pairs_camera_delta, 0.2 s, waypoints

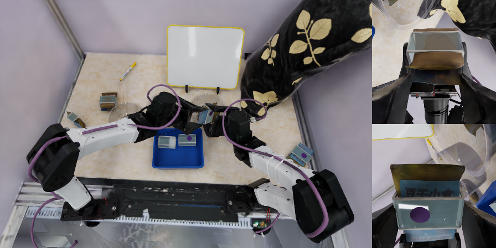R 83 -40 838, -35 -51 78, -21 86 47, 74. L 51 -27 801, 69 -20 69, 22 -85 -47, 63. Camera 864, 0 -49 -87

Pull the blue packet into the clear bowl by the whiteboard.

R: rotation rx=+0.0 ry=-0.1 rz=-0.1 grip=-40 | L: position x=-20 y=+4 z=-21 rotation rx=-0.2 ry=+0.1 rz=+0.1 grip=-2
